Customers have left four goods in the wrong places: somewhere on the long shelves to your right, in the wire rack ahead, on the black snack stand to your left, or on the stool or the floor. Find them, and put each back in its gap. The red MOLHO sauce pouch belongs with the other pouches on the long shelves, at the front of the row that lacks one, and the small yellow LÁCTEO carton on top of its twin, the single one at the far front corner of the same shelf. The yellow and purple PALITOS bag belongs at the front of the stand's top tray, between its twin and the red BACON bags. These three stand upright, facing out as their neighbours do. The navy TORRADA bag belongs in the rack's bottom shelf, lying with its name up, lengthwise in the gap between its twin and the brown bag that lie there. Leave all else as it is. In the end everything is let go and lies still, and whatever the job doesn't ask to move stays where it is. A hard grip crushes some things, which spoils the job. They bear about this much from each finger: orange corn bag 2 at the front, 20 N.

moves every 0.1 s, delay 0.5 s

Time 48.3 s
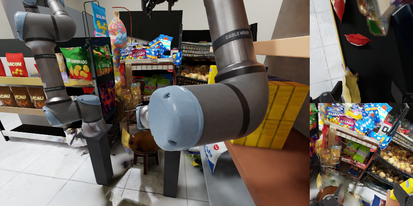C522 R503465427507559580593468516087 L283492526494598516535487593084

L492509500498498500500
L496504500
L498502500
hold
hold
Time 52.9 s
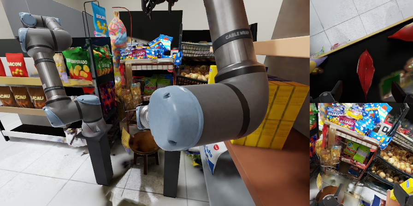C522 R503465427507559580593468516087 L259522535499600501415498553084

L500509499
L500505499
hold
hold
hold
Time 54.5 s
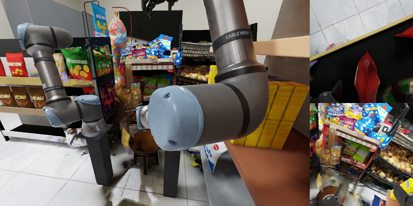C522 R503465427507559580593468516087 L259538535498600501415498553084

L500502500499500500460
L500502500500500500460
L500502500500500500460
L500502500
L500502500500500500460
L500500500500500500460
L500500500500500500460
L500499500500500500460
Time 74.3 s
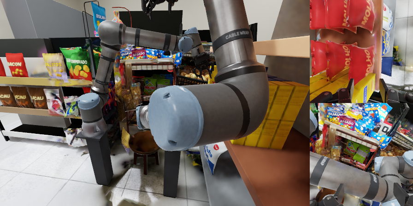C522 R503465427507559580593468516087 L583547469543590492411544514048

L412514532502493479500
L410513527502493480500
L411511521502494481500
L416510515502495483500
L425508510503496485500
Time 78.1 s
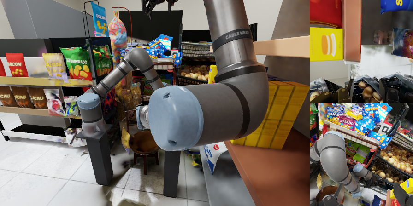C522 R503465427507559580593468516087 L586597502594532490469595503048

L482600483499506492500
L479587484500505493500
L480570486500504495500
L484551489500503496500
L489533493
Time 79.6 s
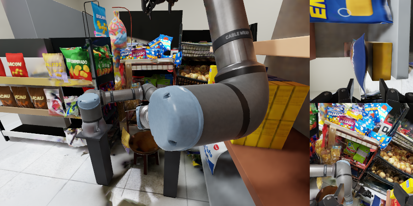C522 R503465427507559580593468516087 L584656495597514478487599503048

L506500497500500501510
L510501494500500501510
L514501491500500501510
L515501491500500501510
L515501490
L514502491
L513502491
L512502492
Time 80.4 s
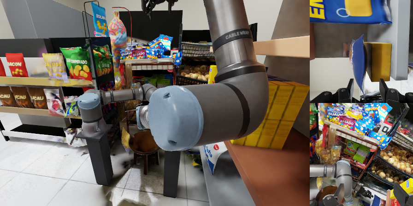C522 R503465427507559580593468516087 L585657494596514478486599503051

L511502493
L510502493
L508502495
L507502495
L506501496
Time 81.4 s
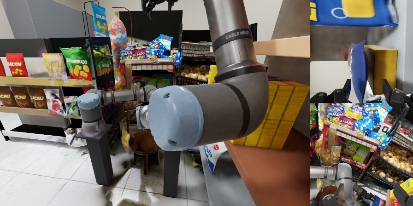C522 R503465427507559580593468516087 L592657490596515478486599503058

L504501497
L504500497
L504500497
L504501497
L504501498
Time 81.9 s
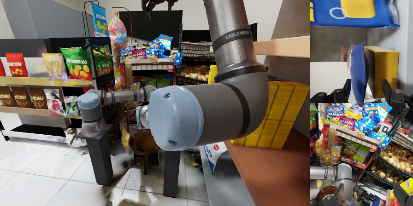C522 R503465427507559580593468516087 L593658489596515477485599503058

L504501498
L503501498
L503501498
L503501498
L503501498
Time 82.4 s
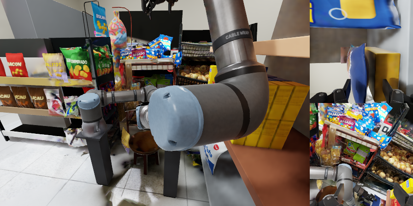C522 R503465427507559580593468516087 L595658488596515477485599503058

L502500499
L502500499
hold
hold
hold
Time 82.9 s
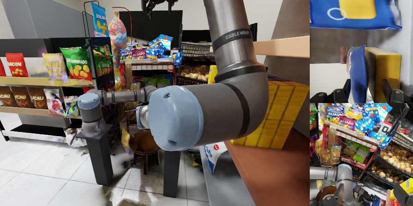C522 R503465427507559580593468516087 L595658487596515477485599503058

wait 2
L500499500500500500460
L500499500500500500460
L500499500500500500460
hold
L500499500500500500460
L500498500500500500468
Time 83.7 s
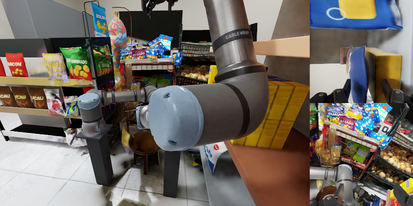C522 R503465427507559580593468516087 L596658487596516477485599503058

L500498500500500500469
L500498500500500500469
L500499500500500500469
L498484502
L491450504
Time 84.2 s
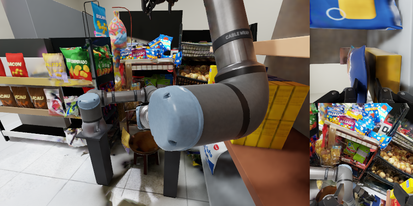C522 R503465427507559580593468516087 L596658487596516477485599503032

L481418506
L476410506
L479427505501500500471
L485451503501500500471
L491473501501500500471
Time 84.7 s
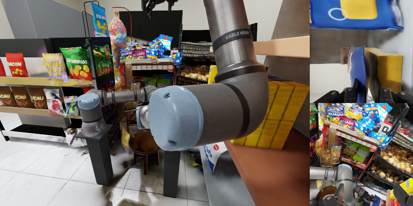C522 R503465427507559580593468516087 L596658487596516477485599503032

L495487501
L497494500
L499498501
hold
L501502500
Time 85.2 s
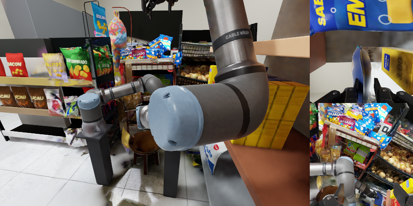C522 R503465427507559580593468516087 L591636488596516477484599503029

L501503500
L501503500
L501503500
L500504499
L500503499
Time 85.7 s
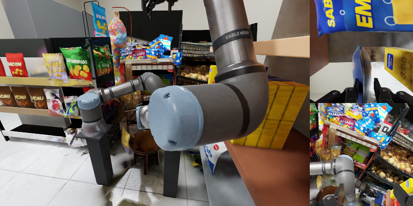C522 R503465427507559580593468516087 L590632488596516477484599504029

L499501499
L500500500
hold
hold
L499500501499499500490
L495500503496497503490
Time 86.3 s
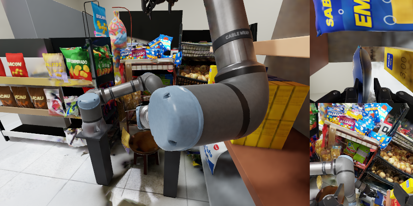C522 R503465427507559580593468516087 L590633488596516477484599504029

L490501507491493506490
L483502511486488509490
L475502516481483513490
L464503520476478516490
L452504524472473518490
L439505528469468519490
L425505530467463520490
L410503532466459520490
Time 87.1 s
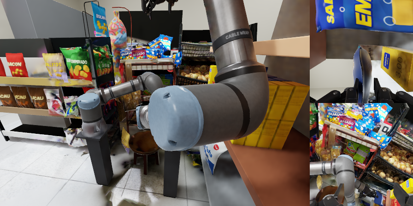C522 R503465427507559580593468516087 L588634489596519481480598497029

L396500533467455519490
L383497533469453517490
L372492533471451515490
L399492525479462511490
L394488523482462509490
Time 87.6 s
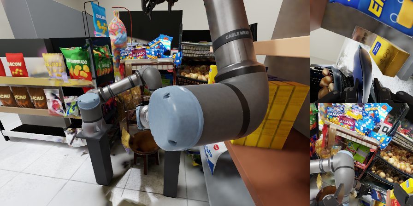C522 R503465427507559580593468516087 L573636497594535501468586461029

L389484522485461507490
L379479523486459506490
L373474523488458505490
L401478517492468503490
L405476516494470502490
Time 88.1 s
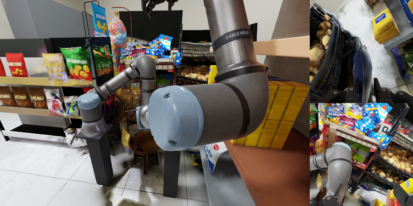C522 R503465427507559580593468516087 L540636506579555527482563425028

L412476514496473501490
L416475513497475501490
L426476511498478500490
L443481508499483500490
L462487505500489500490
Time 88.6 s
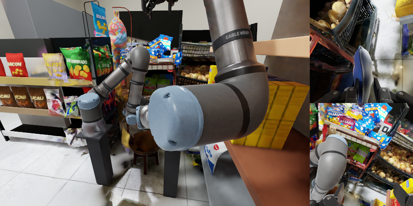C522 R503465427507559580593468516087 L509631512561565545508552415028

L478492503500494500490
L489495502500497500490
L495497501
L498498501
hold
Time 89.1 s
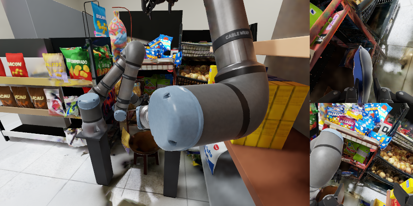C522 R503465427507559580593468516087 L483624516546567558531549418028

hold
hold
hold
hold
L503503505502500501490
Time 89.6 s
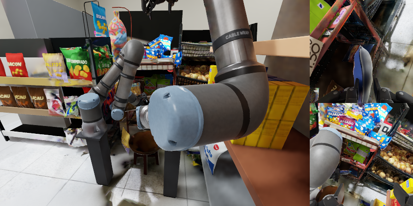C522 R503465427507559580593468516087 L479623516544567559534549420028

L509510520508500505490
L515521541516499511490
L519535564524499518490
L517548583530498526490
L511558594534496532490
L501564596534494536490
L490565589531493537490
L483560575526492534490
L482548556519493528490
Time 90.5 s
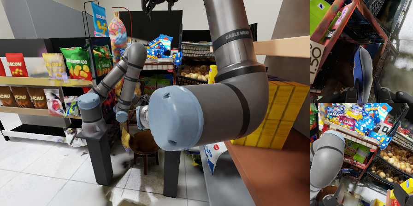C522 R503465427507559580593468516087 L482627525539563567530560426028

L485533536512495519490
L490520520507497512490
L494511510503499506490
L497506504501499503490
L499504501
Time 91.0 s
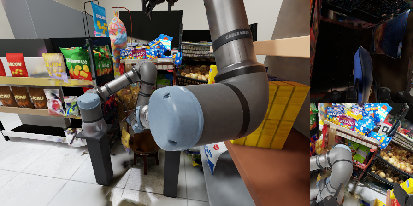C522 R503465427507559580593468516087 L482644552515546587508587452028

L499502500
hold
hold
hold
hold
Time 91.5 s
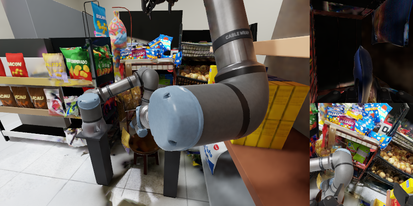C522 R503465427507559580593468516087 L479650559507541591498591459028

hold
L502513509497501500490
L503536528491501501490
L503547538488501501490
L502542534490500501490
L501529525493500500490
L500517514496500500490
L500508507
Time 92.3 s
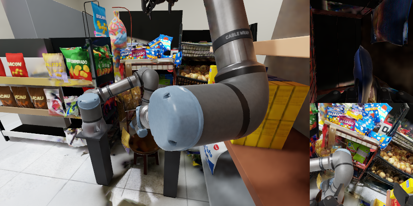C522 R503465427507559580593468516087 L479652559506542591497591459028

L500504503
L500503502
L500502501
hold
hold
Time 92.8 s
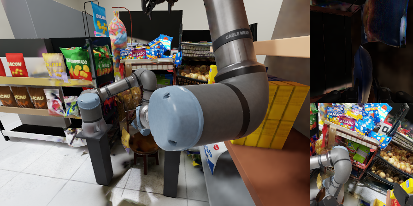C522 R503465427507559580593468516087 L480662568506549587497587451028

hold
hold
hold
L500499499500500500524
L500499499500500500524
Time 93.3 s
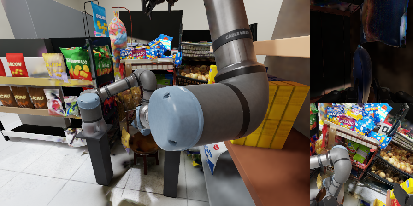C522 R503465427507559580593468516087 L480663569506550586497587450028

L500499499500500500524
L500499499500500500524
L500498499500500500521
L500498499501499500505
L500497500
L501497500
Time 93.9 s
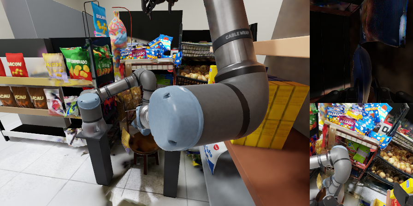C522 R503465427507559580593468516087 L480663569506550586496586450030

L501498500
hold
hold
hold
hold
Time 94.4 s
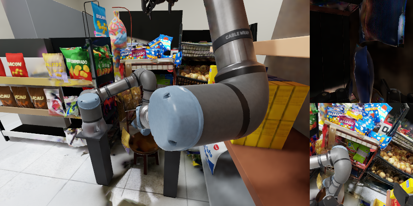C522 R503465427507559580593468516087 L480663568506550586496586450052

hold
L500496490
L499485467
L496472446
L495468441
L495474453
L496482469
L497490483
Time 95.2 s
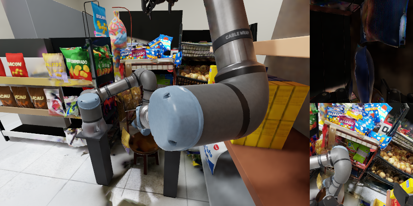C522 R503465427507559580593468516087 L480662568505550587497587450052

L498495491
L498498496
L499499498
hold
hold
